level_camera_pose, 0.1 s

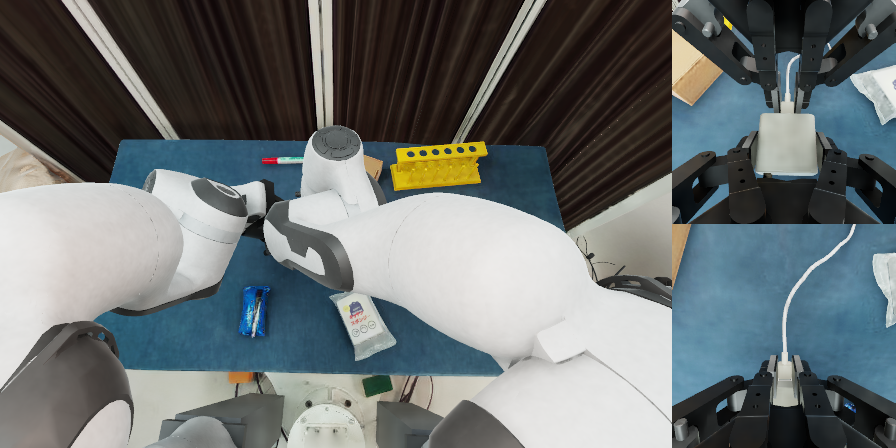R -41 769 293, -13 99 -1, 11 0 -99, 13. L -89 776 287, 63 77 8, 12 0 -99, 48. Camera 879, 0 93 36, 100 0 0
R490692323487599499511500401013 L478694322563577508512500401048

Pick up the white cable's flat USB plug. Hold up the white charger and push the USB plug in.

R491692323487599499511500401003 L479694322564577508512500401008
